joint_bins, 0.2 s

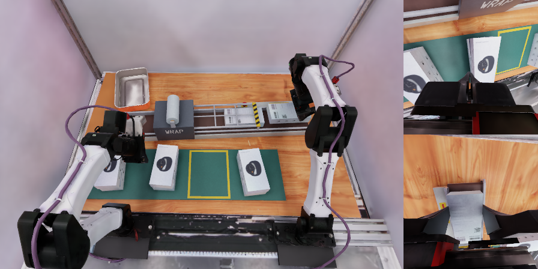R joints 1 136 129 -82 29 87, 464 -347 92, 1 -49 -87, -100 -7 2, 79. L joints -2 63 45 -47 16 -1, 217 250 108, 38 -29 -88, -12 -96 27, 3. Camera -111 20 855, 50 4 -86, 5 -100 -2

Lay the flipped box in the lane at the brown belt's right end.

128 129 128 127 129 128 198 128 128 128 128 128 128 6
